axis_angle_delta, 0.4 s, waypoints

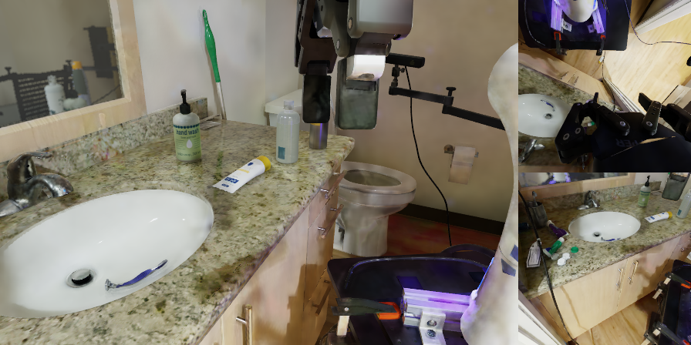R -85 309 285, -22 3 -97, -97 1 23, 88. Camera -318 382 356, 91 -9 -40, -10 -100 0

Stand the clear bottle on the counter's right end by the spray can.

position: 11.8 -1.8 -1.2; rotation: -0.05 -0.24 -0.97 10.2; gripper: 8.3
